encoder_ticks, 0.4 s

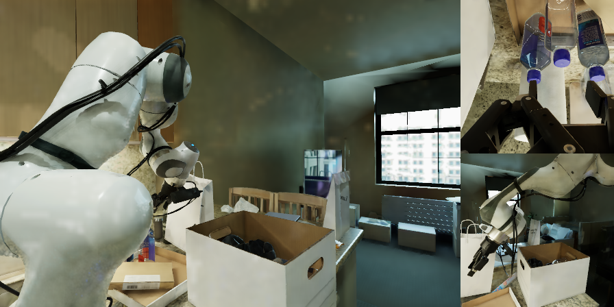R joints 20 26 21 -108 48 152 -94, 527 500 272, 3 63 -78, -100 -1 -5, 55. Camera -101 -350 510, 81 59 0, 59 -81 -1
2278,2344,2281,816,2600,3781,979,55

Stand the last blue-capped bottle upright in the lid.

2306,2256,2197,764,2427,3684,1120,55
